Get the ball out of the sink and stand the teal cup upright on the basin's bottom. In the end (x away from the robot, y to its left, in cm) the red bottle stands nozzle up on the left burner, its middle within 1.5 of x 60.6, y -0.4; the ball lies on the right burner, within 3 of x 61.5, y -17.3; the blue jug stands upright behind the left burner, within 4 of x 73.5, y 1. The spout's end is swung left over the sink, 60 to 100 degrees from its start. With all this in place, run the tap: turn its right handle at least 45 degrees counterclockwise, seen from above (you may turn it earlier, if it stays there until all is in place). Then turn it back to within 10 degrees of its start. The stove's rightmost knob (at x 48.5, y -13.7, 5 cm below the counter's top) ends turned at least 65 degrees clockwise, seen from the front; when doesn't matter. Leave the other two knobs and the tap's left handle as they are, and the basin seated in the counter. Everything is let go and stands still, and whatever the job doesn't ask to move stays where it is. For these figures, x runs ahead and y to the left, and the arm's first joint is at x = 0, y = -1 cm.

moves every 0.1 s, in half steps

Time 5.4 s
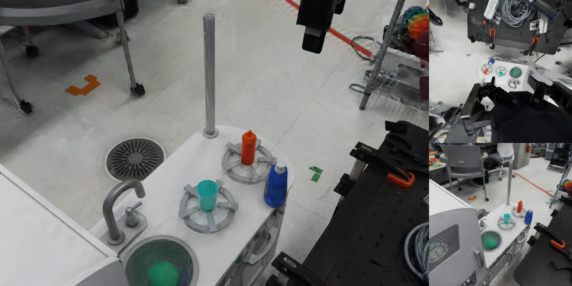C548 R537576358500600501455500410088e623468285

R500502502500500500474
R500502502500500500474
R499512508500500500477
R496520514500500500487
R493546531502498502500
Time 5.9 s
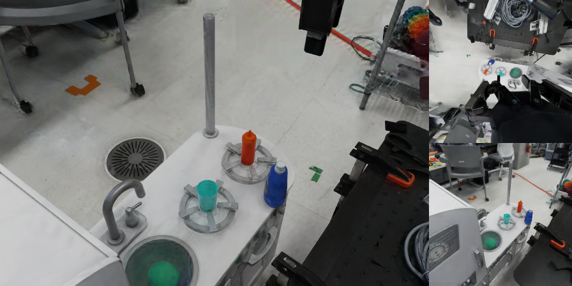C548 R537578358500600500455500410062e622468286

R491568549
R490598569501496504500
R488620581501494504500
R486636591501494504500
R484644593501494504500
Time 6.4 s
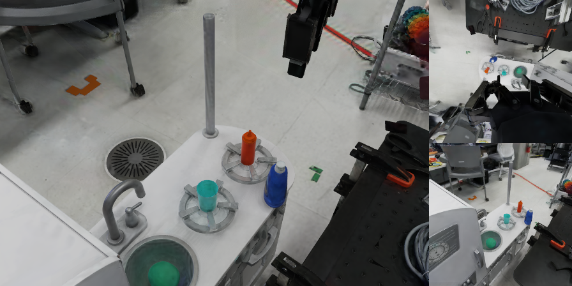C548 R535595369497600502457501410062e610469297

R480644596501494506500
R475642597501494506500
R473640601501494506500
R473642603501494506500
R470642605501494506500
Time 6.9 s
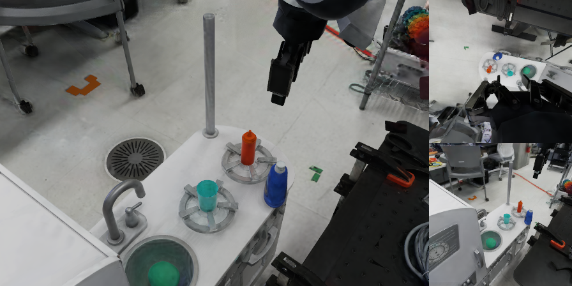C548 R533621384494600503459500409062e592478315

R471644603501494506500
R467646602503494507500
R467648602503494507500
R465648600503494509500
R465648600503494509500
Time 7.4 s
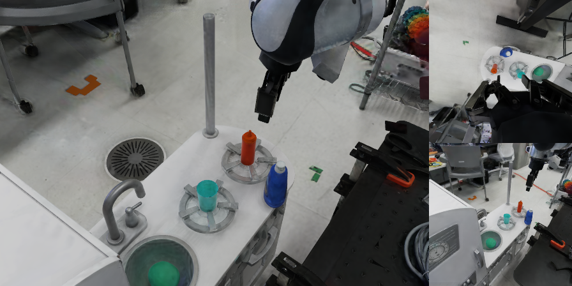C548 R531647399493600504462501407062e579496334

R465646600503494509500
R467642600503496509500
R466628590503496509500
R468614580502496510500
R472586565503496509500
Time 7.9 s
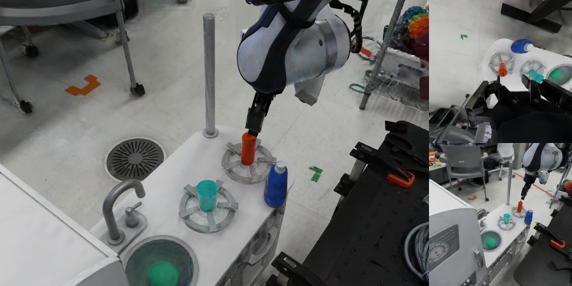C548 R528670413490599504464500407062e575517348

R476564551501498508500
R480538538501498506500
R482522528501498506500
R485510518
R488502512
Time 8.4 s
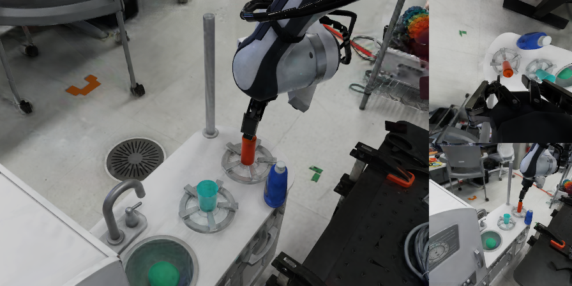C548 R526677417489599505465500407062e575526352

R493500509
R495500507
R497500506
R499502504
hold
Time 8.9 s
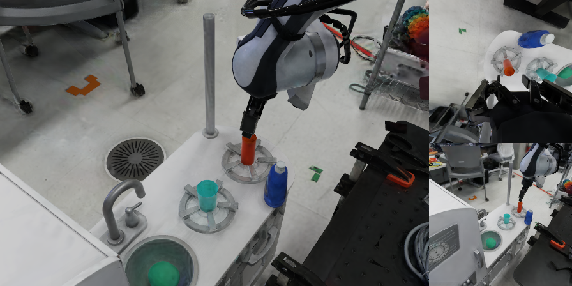C548 R525677418487599505465500406062e575527353

hold
hold
hold
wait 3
R500508500
R500518502
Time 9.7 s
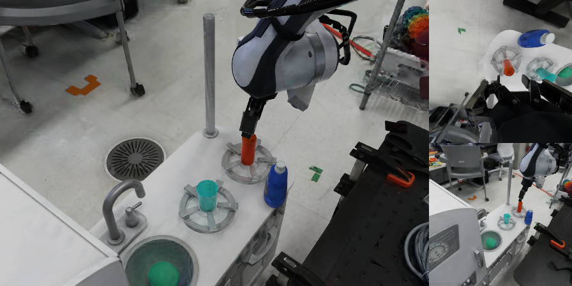C548 R525677418487599504465499406062e575528353

R500540502
R500560502
R499572504
R497578506
R495566509
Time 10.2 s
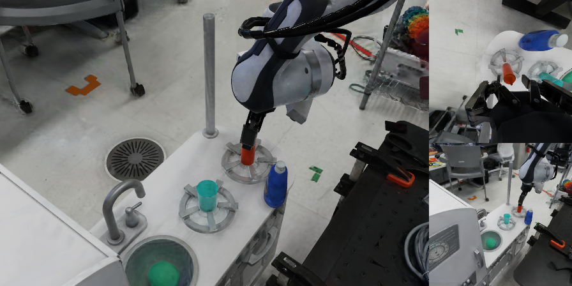C548 R526687417488599503465498406062e574535354

R494552511
R494530511
R494514511
R495504509
R497500508
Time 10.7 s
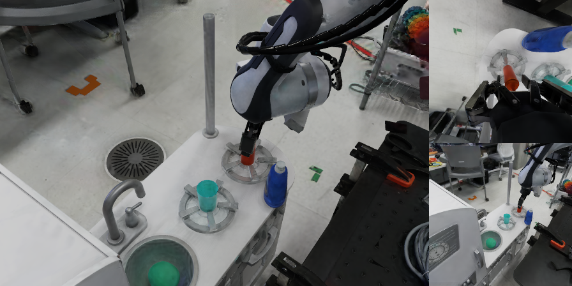C548 R526692418487599503465499406062e574541355

R497500506504500501460
R500500502502500500460
R500502500502500500460
R500502498500500500460
R500502498500498500462
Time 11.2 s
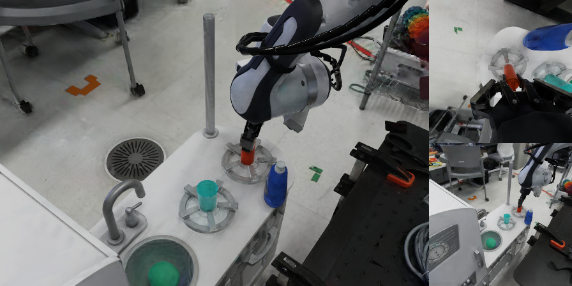C548 R525692419487599505465500406034e574541355

R502502498500498498467
R502502498500500498467
R502502498500500498467
hold
hold
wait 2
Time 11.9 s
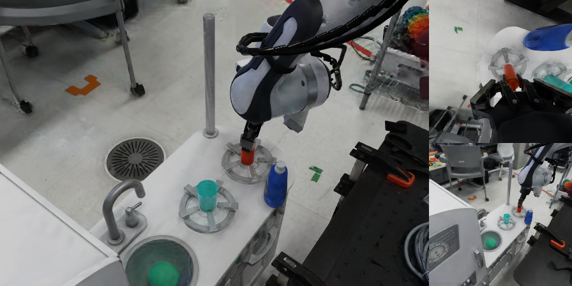C548 R525692419487599505466500406034e574540355

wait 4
R505496495
R507488491
R508464489
R510438485
R498422488
R485410492
R451416491
R425428485
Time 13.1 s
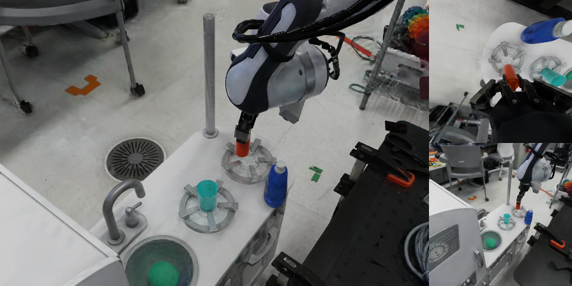C548 R520684419486599506466501406034e572535353

R403446475
R386460475
R389488484
R398516493
R422544505
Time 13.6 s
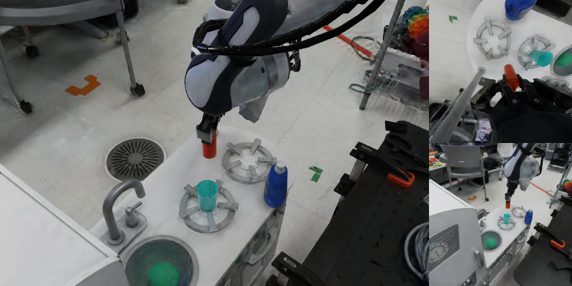C548 R500680413486599505466500406034e564537346

R444564512
R467558517
R481544519
R489520519
R491502517
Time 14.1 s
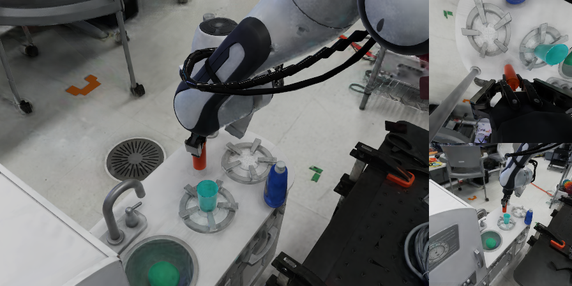C548 R495690413487599506466501406034e561549345

R494490513
R495486509
R497488508
R499490506
R499490504
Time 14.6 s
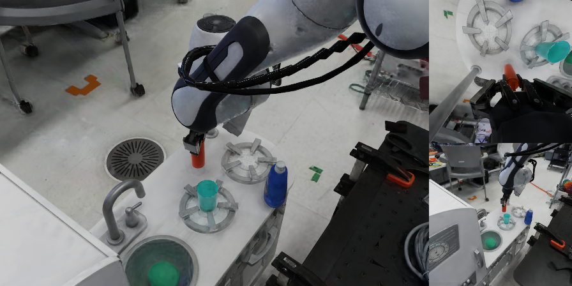C548 R494689414487599505466501406034e561550345

R500494502
hold
hold
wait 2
R498502502
R495506505
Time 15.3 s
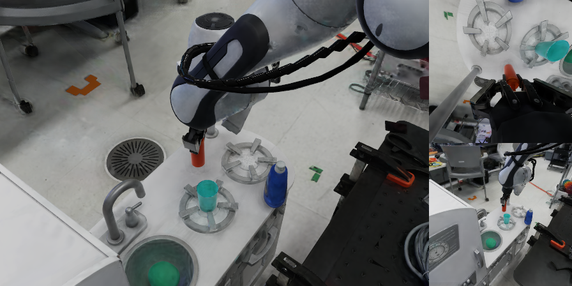C548 R494689415488599505465500406034e561550345

R495514505
R495522505
R497528506
R497530504
R500530502
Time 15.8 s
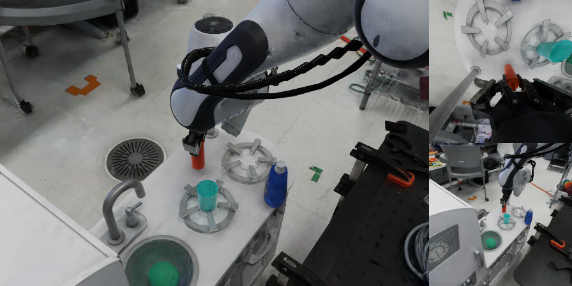C548 R494692415488599504465500406034e561552345

R502528498
R500520500
R497514504
R495508505
R495504507
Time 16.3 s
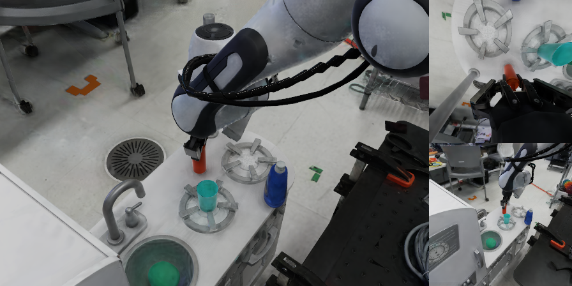C548 R495694414489599504465500406034e561555345

R497504506
R497504506
R497504504
R497504504
R497504504
R497502504
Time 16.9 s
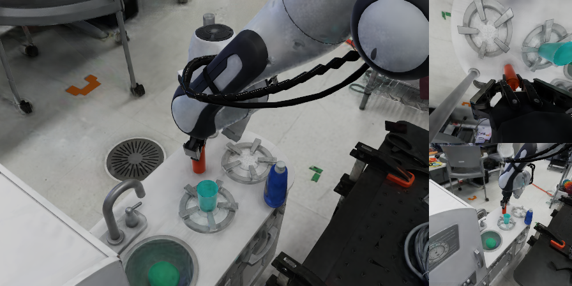C548 R494695414488599504465500406034e561555345

hold
hold
hold
hold
hold
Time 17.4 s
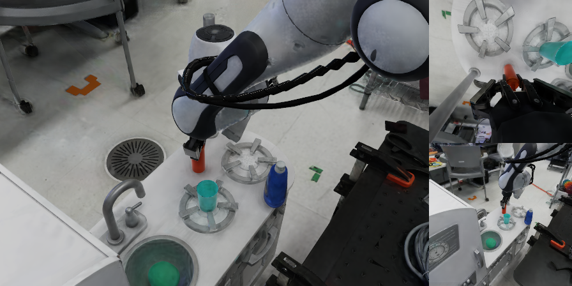C548 R494695415488599505465500406034e561556345

R500498498500500502523
R500498498500500502523
R500500498500500502523
R501500496498498500516
R503498492498498500507
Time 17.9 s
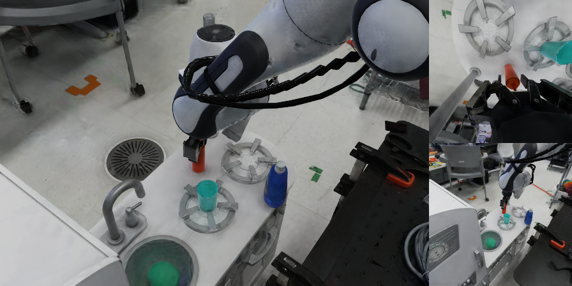C548 R494695415487599505465501406057e562556345

R503496492
R508478489
R512462488
R515432482498498500524
R519404479498496500524
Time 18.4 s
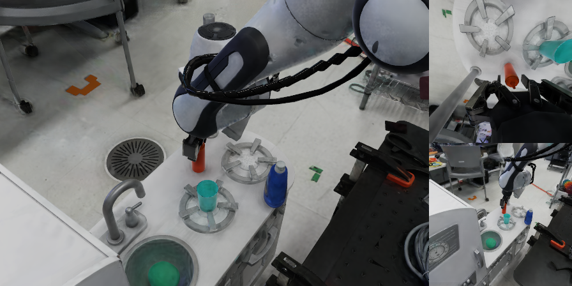C548 R494692415486599506465501406064e561552345

R518388460496490497521
R519382442496486497512
R504408408496480497500
R489436381497478495500
R481476356497476495500
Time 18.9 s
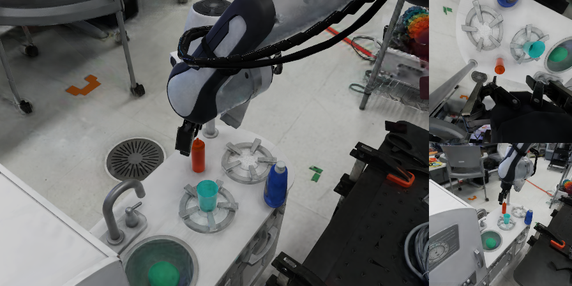C548 R490678405485599504471500404081e561537343

R475508343499476496500
R479534341501476496500
R484550346501478496500
R485560356503478496500
R482568366503480496500
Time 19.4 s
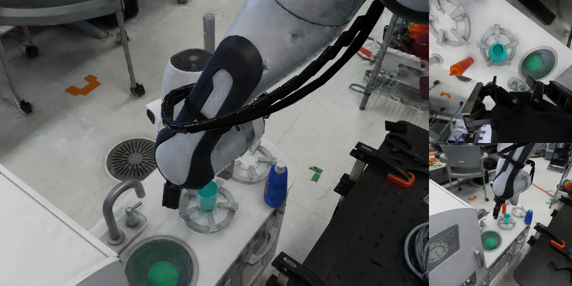C548 R483686375485599501487499401081e553536334

R477574371502482498500
R470576374502484498500
R470570388502486498500
R470564405502488498500
R472550433504492499500
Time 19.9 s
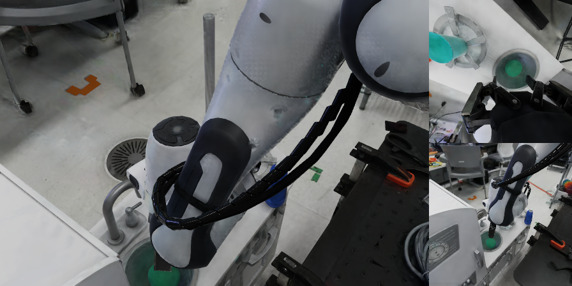C548 R478699350486599499498498400081e546543325

R474538456504494501500
R483524481
R490514501
R495508509
R496504514
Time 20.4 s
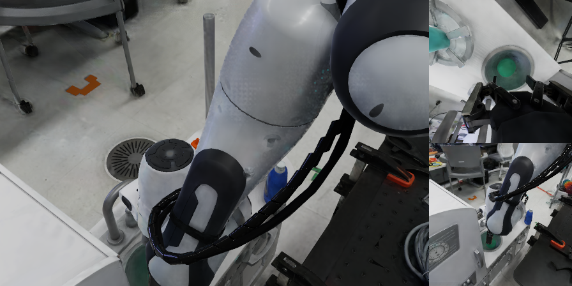C548 R476703345486599498500498400081e544547322

R498504512
R500504512
R500504512
R501504510
R501502506
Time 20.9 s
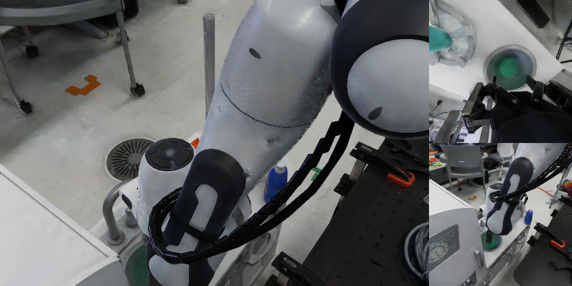C548 R476703346486599499499499400081e544548322

hold
hold
hold
hold
hold
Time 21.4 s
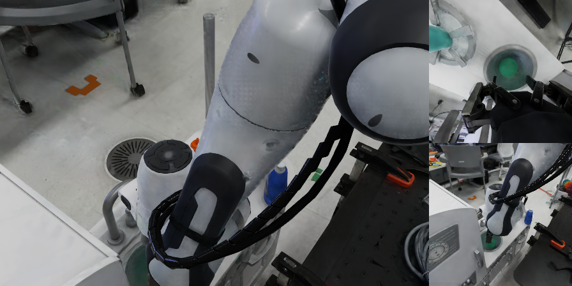C548 R475703346486599500500500400081e544549321

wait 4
R502508500
R504518501
R506540501
R506562501
R502576502
R499582504
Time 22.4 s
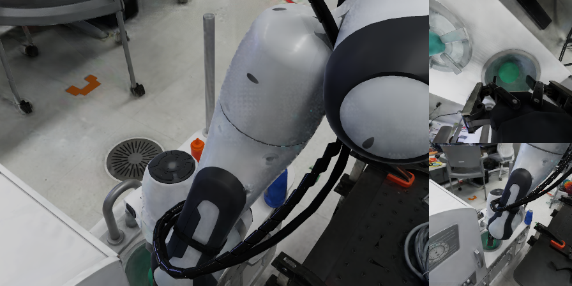C548 R477711346487599500499500400081e544554321

R493568505
R491554507
R489532506
R489516506
R491508505
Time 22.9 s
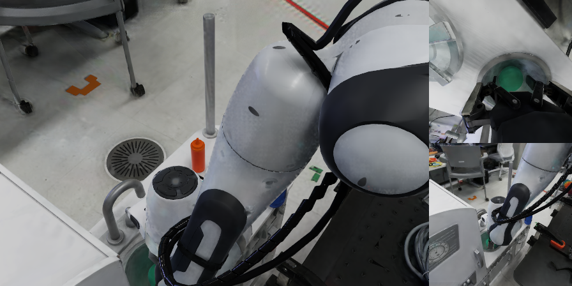C548 R477719346486599500499500400081e545563320

R493502503
R498502502500498500460
R500502500498498500460
R502502500498500498460
R502502500498500498460
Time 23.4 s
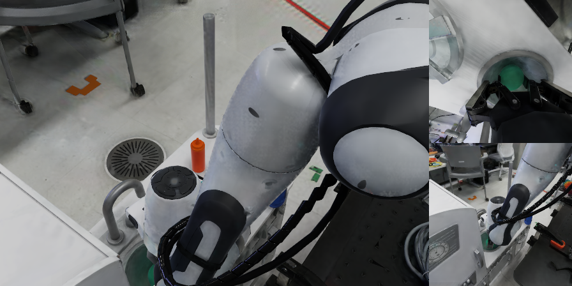C548 R476719346486599501500501400058e545564320

R502502500498500498460
R504502501498500500460
R504502501500500500460
R502502498500500500460
hold
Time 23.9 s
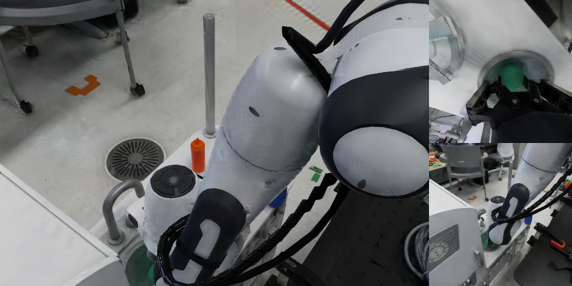C548 R476719347486599500500500400057e545563321

hold
R503498496
R505496497
R507486495
R509478493
R515446492
R519416493
R536376505500504500490
R552346518500506500490
R574330535498510500490
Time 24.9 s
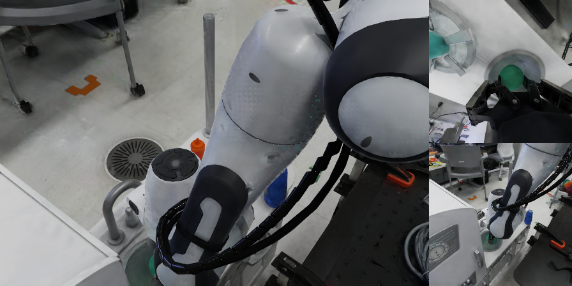C548 R478708349486599501498501400057e545552323

R591326544498512500490
R602330550498512500490
R606336550500512500490
R604350560500512502490
R603364568500512502490
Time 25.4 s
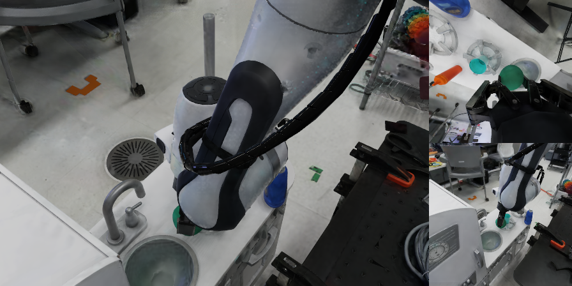C548 R492684364487599502487500401057e553528331

R592398588500512502490
R583430605500512502490
R582462613498510502490
R580486617498510500490
R578506617498512502490
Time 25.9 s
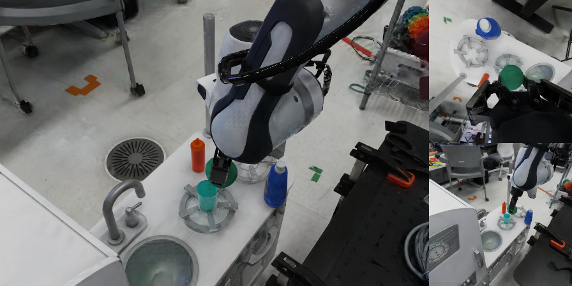C548 R509675387487599504477501403057e565520341

R569520619498512502490
R557546618500512502490
R549568617500510502490
R537582607500508502490
R530586599500506502490
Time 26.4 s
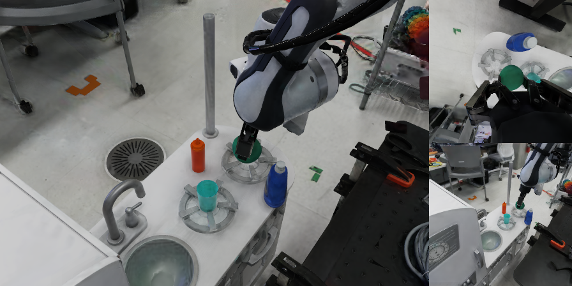C548 R523684408489599504467500405057e573529352

R517580579499504504490
R505570563501504504490
R494556542
R488544527
R484532516
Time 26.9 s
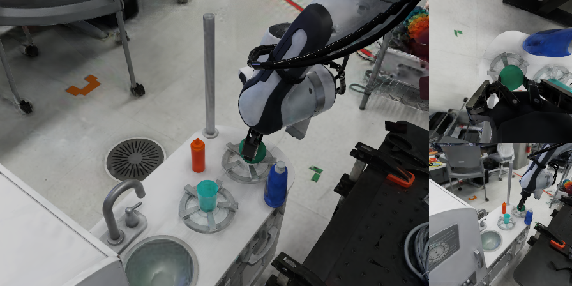C548 R527696417488599505464500407057e576543356

R484524510
R487514508
R489508504
R491504503
R494500501
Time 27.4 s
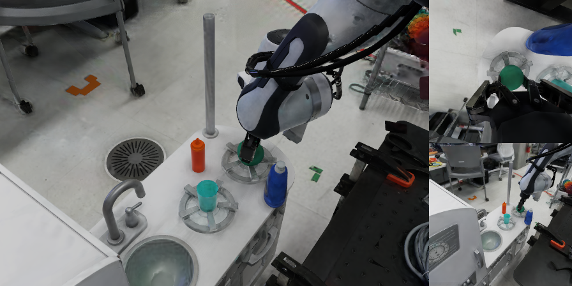C548 R526699418488599505463500407057e576547356

R494500501
R494498499
R494498499
R496498499
hold
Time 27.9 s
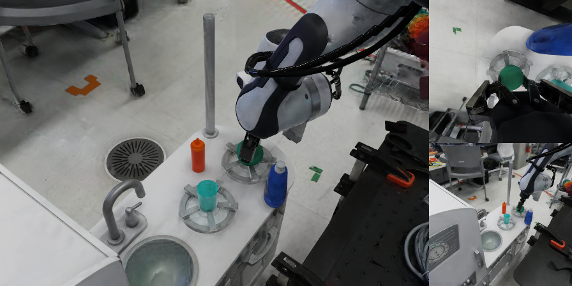C548 R526699418487599505465500406057e576547356

hold
hold
hold
hold
hold
R500500500500500500524
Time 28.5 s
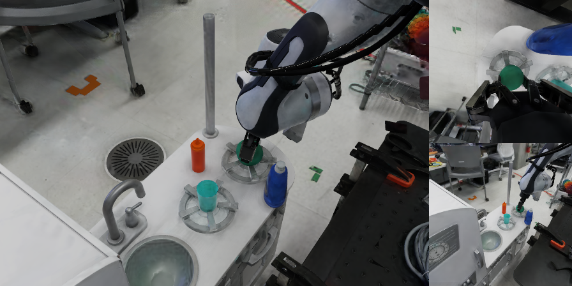C548 R526699418487599505465500406057e576547357

R500500500500500500524
R500500500500500500524
R500500500500500500517
R500494498500500500508
R503490494
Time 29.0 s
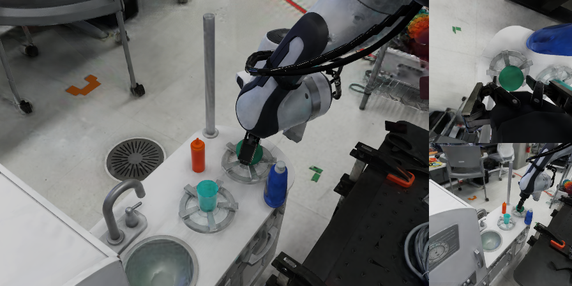C548 R526699418487599505466500406081e576547357

R505468491
R506448487
R500426476500500500490
R495412465498500500490
R479406438498500498492
R466408414
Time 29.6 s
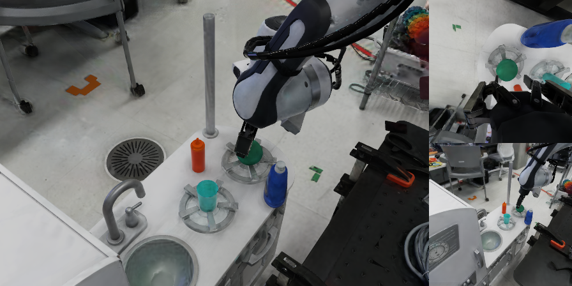C548 R522690416486599504467499406071e575540355

R446426389
R429442376
R425466376503506496500
R428482384505508497500
R445494405507508497500
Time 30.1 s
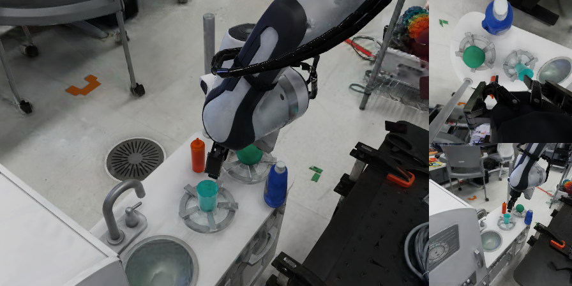C548 R505685394486599501469497405071e565532346

R459500423507508497500
R479500450508508499500
R493500469508508499500
R506498489508508499500
R510496499508508499500
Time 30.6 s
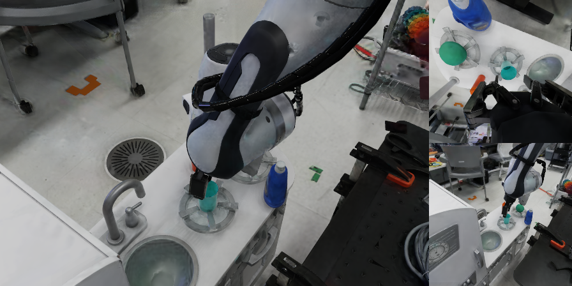C548 R499686384487599501469497405071e559532340

R511496506508508501500
R511494506506508501500
R510494503506508501500
R510494503506508501500
R508494501506506499500
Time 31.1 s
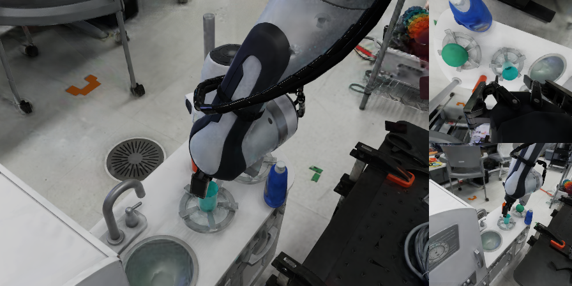C548 R500686385487599503466498406071e559532340

R506494499
R503492496
R500492498
R502492500
R502492502
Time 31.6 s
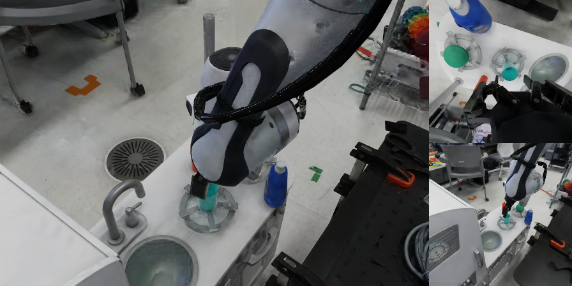C548 R500686384487599505465501406071e558531338

R502494500
hold
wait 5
R500510498
R500518498
R500536498
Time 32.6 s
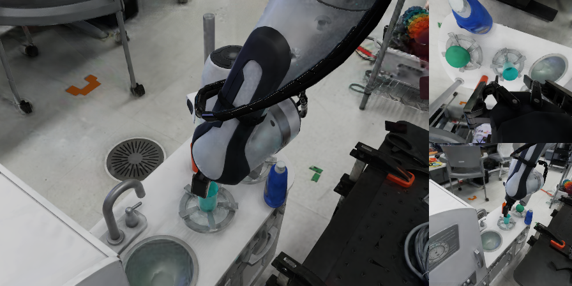C548 R501686384488599505465501406071e558531338

R500554498
R498560500
R491558505
R486544510
R482532511
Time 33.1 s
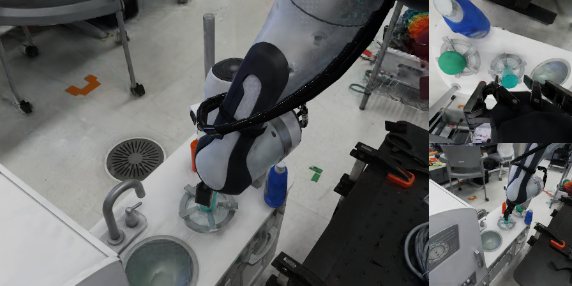C548 R503691382489599504465500406071e557534339

R482524513
R482520513
R484518512501498504460
R486518510501498504460
R489518508501498504460
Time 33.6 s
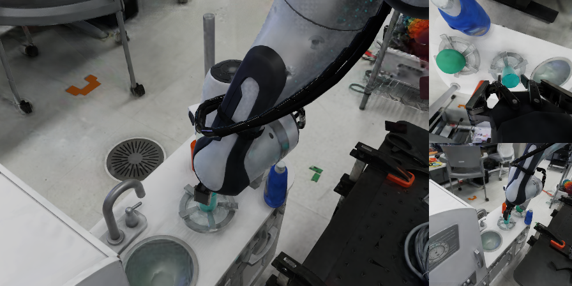C548 R501693383489599504465500406053e557536339

R491514507501498504460
R493508505502498502460
R499508504500498502460
R500508502500498502460
R500508502
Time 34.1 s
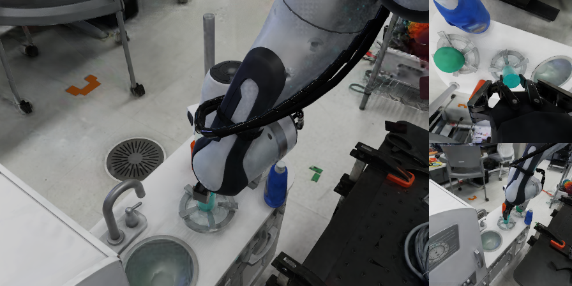C548 R500693384488599504465500406048e557537340

R500508502
R500508502
R500508500
R500508500
R502506500
R504502499
R507484495
R511464492
R508444487
R505424481
R489430466
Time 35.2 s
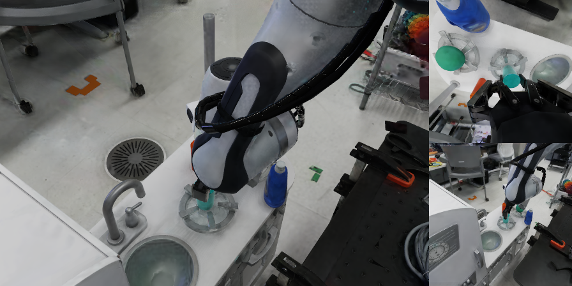C548 R499690384486599505465500406048e557535339

R475444454500494498490
R457468419500492498490
R450488389501490496490
R443496368499490496490
R438496361501490496490
